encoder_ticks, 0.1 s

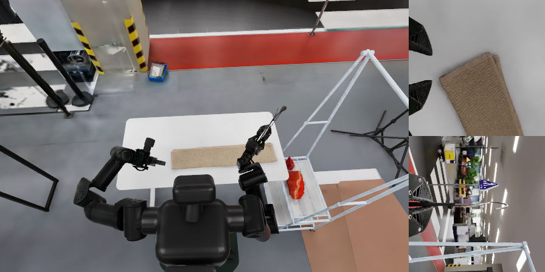R joints 2 -20 0 -148 -22 42 -58, 472 -391 464, 77 -62 13, -63 -78 0, 5. L joints -34 61 -34 -107 103 69 28, 423 234 130, 28 -32 -90, -36 -91 21, 38. Camera -141 -40 1411, 51 -1 -86, -2 -100 0
2067,1820,2047,361,1800,2530,1389,5,1663,2747,1663,833,3216,2829,2368,38

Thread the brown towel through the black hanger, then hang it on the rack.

2117,1809,2081,383,1817,2454,1418,0,1663,2747,1663,833,3216,2829,2368,37
